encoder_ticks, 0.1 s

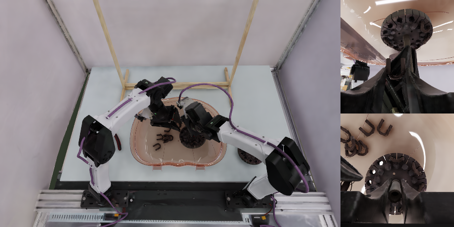R joints 43 86 58 -23 8 4, 287 -65 121, 56 33 -76, 57 -82 6, 15. L joints -37 111 100 -73 21 -115, 271 -5 175, -12 -35 -93, 97 -22 -5, 30. Camera -160 -7 976, 52 3 -85, 1 -100 -4
2535,3029,2710,1790,2141,2098,15,1631,3310,3180,1221,2289,740,30

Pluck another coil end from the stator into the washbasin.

2517,2999,2731,1795,2043,2026,0,1692,3299,3111,1244,2222,792,0
